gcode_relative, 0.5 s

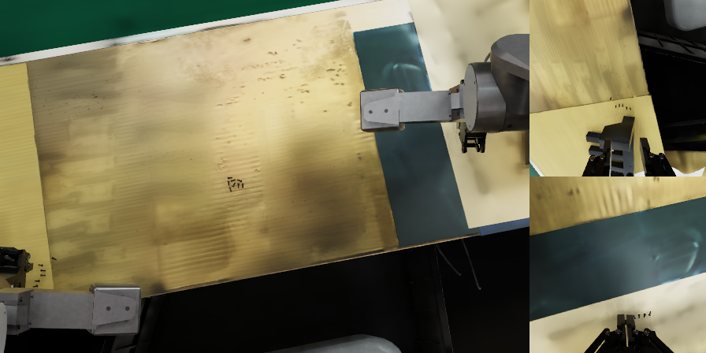R 489 -306 18, 12 -11 -99, 97 -20 14, 2. L 378 257 109, 16 5 -99, -96 23 -14, 34. Camera 298 -6 968, 17 -3 -98, -19 -98 0

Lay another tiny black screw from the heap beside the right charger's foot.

T1 G91 G1 X0.0 Y-4.4 Z-2.3 A-0.1 B-0.1 C-0.1 S0.0
T2 G91 G1 X0.0 Y0.0 Z0.0 A0.0 B0.0 C0.0 S34.8
